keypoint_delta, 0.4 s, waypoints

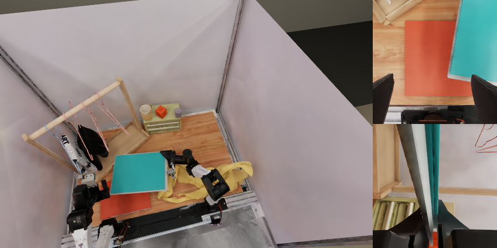R -157 1123 522, -99 5 9, -6 -100 -2, 7. L -472 1052 274, -17 65 74, 97 0 23, 87. Camera 1334, 0 83 56, 100 0 0

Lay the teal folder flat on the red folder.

R390563458505525476501540477 L500500500500500500500501500
